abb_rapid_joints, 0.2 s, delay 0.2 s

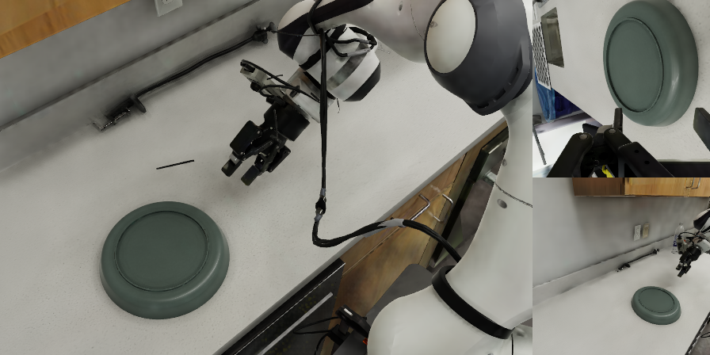R joints -65 33 33 -115 36 113 134, 512 -135 320, 15 81 -57, -10 -56 -82, 68. Camera 41 302 1113, 42 -46 -78, -74 -67 0
MoveAbsJ [-65.4,33.2,32.9,-115.2,35.9,113.4,134.0], vmax, fine, tool0;
g_MoveTo 68.0;

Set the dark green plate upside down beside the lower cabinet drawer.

Stop;
